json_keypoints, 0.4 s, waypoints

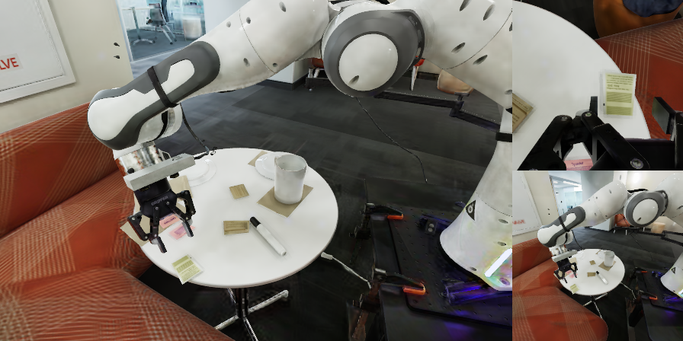R 638 102 68, -46 32 -83, 58 82 -1, 60. Camera 375 496 566, 17 -81 -57, -98 -21 1
{"arm": {"points": [693.8, 63.2, 166.8, 614.9, 69.0, 68.0, 661.4, 134.6, 67.5]}}

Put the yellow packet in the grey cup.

{"arm": {"points": [686.2, 64.6, 119.9, 608.5, 73.6, 20.6, 656.9, 137.1, 20.5]}}
